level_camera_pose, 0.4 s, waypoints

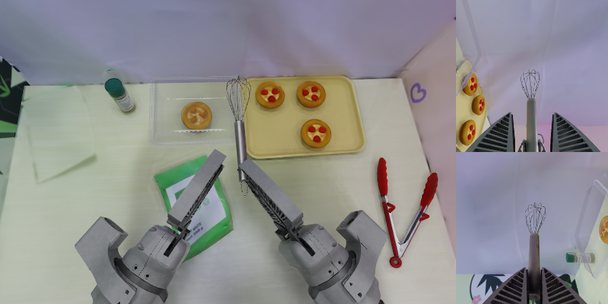R 56 411 101, -62 0 78, 0 100 0, 15. L 4 410 109, 53 0 85, 0 -100 0, 47. Camera 625, 6 95 30, 100 -6 0
R514603275438500578500600500015 L501603277553500585500400500047

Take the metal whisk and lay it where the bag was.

R514603275438500578500600500001 L503603281553500585500400500048
